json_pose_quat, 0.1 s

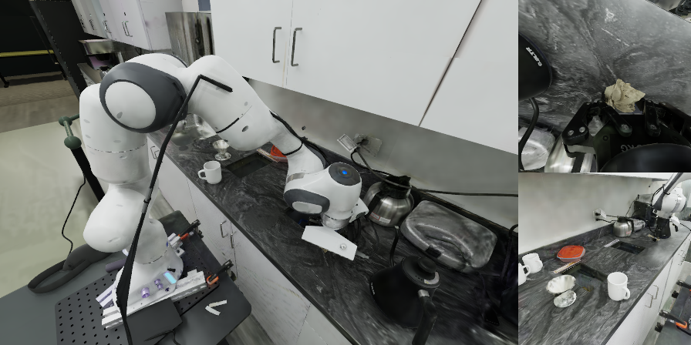R 459 -350 51, 20 5 -98, -32 95 -2, 64. Camera 3 -516 661, 53 60 -60, 75 -66 1
{"arm": {"position": [0.459, -0.350, 0.051], "rotation": [0.101, -0.164, 0.981, 0.007], "gripper": 0.064}}

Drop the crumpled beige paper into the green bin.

{"arm": {"position": [0.451, -0.348, 0.058], "rotation": [0.083, -0.159, 0.984, 0.014], "gripper": 0.023}}
